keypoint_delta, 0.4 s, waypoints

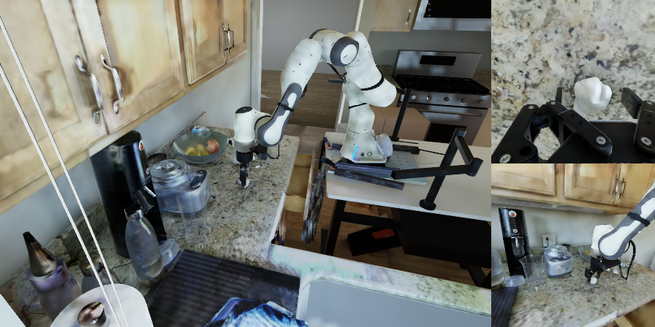R -5 725 1047, 1 100 0, -10 0 -99, 77. Camera 751, 0 52 86, 100 0 0

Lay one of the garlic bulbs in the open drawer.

R498504500497501496499500504
